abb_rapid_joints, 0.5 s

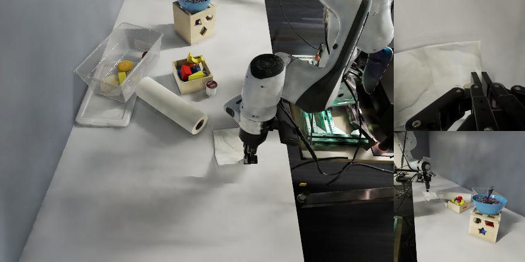R joints 22 11 28 -128 1 141 48, 352 437 66, -4 11 -99, -1 99 11, 8. Camera 483 817 771, 4 -56 -83, -100 -6 0
MoveAbsJ [21.8,10.6,27.7,-127.6,0.7,141.4,48.0], vmax, fine, tool0;
g_MoveTo 8.5;

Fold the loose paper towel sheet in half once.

MoveAbsJ [15.2,-7.7,25.0,-146.9,48.4,149.2,-0.1], vmax, fine, tool0;
g_MoveTo 0.3;
